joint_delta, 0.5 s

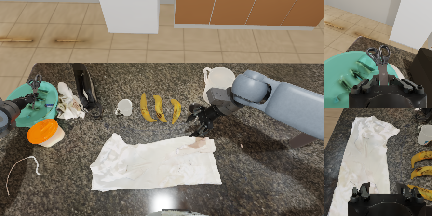R joints -127 -38 92 106 54 -25 -55, 406 -75 184, -8 50 -86, 99 15 -1, 60. L joints 115 2 -71 -85 -111 21 -11, 585 616 158, 77 12 -63, 29 -94 19, 20. Camera 109 31 889, 49 0 -87, 0 -100 0

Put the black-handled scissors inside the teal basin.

R500500500500500500500501 L539578524564416546423480
